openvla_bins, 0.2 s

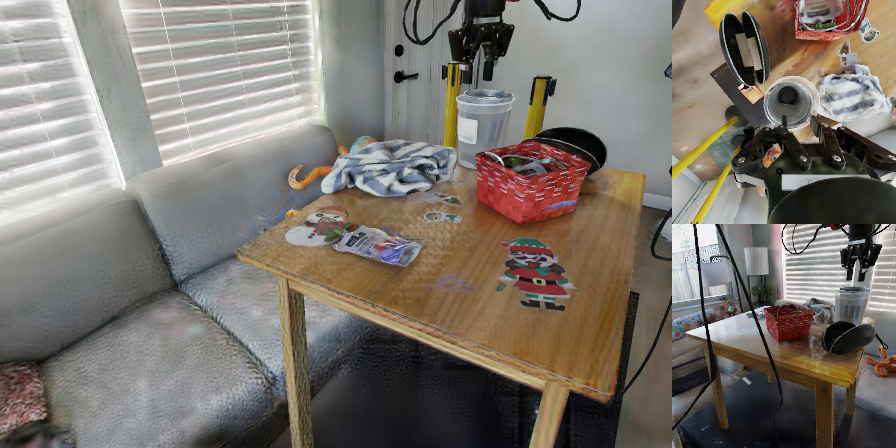R 285 -296 843, 6 88 47, -92 24 -32, 46. Camera 334, -6 -88 -47

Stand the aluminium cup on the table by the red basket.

132 131 128 128 128 128 134
